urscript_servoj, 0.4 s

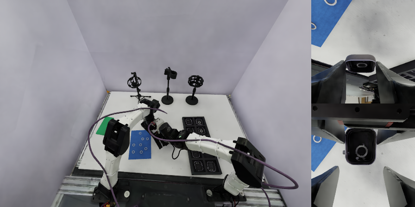R joints 52 98 64 -15 8 10, 275 28 90, 51 44 -74, 64 -76 -1, 63. L joints -30 124 107 -77 8 -68, 314 62 84, -12 -8 -99, 62 -78 -1, 43. Camera -77 43 832, 66 2 -75, 0 -100 -3
servoj([0.9124, 1.7075, 1.1232, -0.2680, 0.1457, 0.1720]) # right
rq_move(73) # right
servoj([-0.5258, 2.1667, 1.8668, -1.3358, 0.1379, -1.1907]) # left
rq_move(130) # left

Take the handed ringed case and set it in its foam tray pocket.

servoj([0.9137, 1.7521, 1.1756, -0.2592, 0.1659, 0.1789]) # right
rq_move(70) # right
servoj([-0.5311, 2.1539, 1.8359, -1.3211, 0.1528, -1.2096]) # left
rq_move(254) # left
